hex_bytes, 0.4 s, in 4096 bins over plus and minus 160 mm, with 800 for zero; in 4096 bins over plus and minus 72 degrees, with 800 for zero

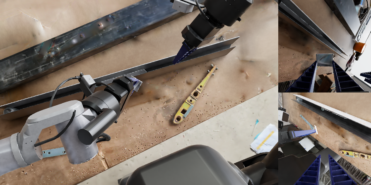R 106 656 216, -56 71 -43, 57 71 43, 21. L -17 726 158, 38 75 53, 37 -65 66, 38. Camera 891, 0 98 18, 100 0 0

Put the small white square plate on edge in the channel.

800800800800800800CE476F87F7F27A67CE8A5B07
